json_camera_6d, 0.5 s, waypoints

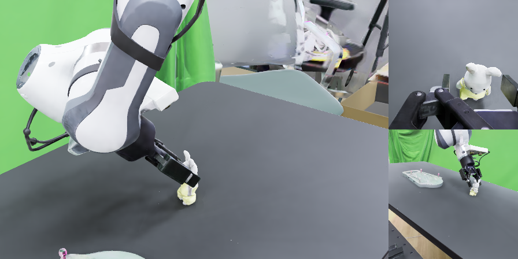R -17 74 1005, 63 47 62, 48 38 -79, 65. Camera 566, 0 -90 -44
{"arm": {"position": [-0.017, 0.074, 1.005], "rotation": [0.606, -0.795, -0.015, 0.484, 0.384, -0.786], "gripper": 0.065}}

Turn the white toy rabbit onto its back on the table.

{"arm": {"position": [-0.012, 0.073, 1.005], "rotation": [0.610, -0.792, -0.029, 0.467, 0.389, -0.794], "gripper": 0.012}}
